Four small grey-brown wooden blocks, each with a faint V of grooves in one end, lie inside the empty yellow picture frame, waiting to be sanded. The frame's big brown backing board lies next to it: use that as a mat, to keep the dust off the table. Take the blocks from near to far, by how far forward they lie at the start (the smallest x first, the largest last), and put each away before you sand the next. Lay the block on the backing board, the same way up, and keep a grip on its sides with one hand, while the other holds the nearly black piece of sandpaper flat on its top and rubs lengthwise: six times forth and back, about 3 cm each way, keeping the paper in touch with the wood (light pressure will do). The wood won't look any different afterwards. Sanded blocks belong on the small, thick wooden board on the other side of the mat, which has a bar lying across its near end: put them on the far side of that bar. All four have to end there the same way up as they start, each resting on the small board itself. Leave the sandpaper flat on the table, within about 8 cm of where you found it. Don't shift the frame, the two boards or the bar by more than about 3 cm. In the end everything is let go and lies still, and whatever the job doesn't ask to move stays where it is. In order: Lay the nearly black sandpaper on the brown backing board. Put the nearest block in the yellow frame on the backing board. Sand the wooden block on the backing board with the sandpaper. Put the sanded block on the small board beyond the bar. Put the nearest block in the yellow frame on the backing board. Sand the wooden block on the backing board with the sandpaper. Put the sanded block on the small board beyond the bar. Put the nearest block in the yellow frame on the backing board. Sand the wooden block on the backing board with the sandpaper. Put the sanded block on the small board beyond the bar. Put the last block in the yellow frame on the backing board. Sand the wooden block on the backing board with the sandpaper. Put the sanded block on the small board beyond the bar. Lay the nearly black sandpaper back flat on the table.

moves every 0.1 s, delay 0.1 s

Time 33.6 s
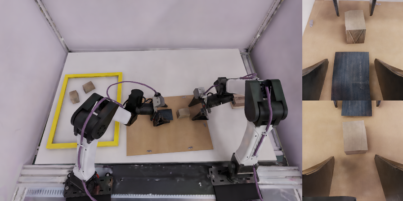C560 R537710353412546490488500599071 L511710353596525509510500400085

R490506499 L502510498
R489507497 L502511497
R491506497 L502510497
R493504499 L502505498
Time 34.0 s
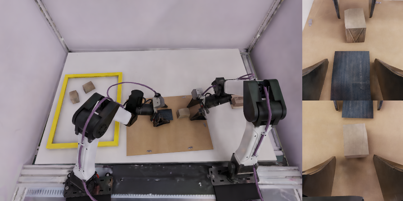C560 R535711352412546488487500599069 L511711353596525509509500400085

R495502502 L501504498
R496501502 L500504498
R496501502 L500504498
R496501501 L500504499
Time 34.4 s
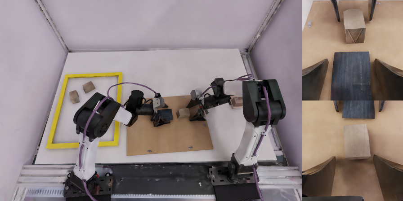C560 R534712352412546489487501599069 L511711353597524508508501400085

R497500501 L500503499
L499503499
L499504499
L499503499
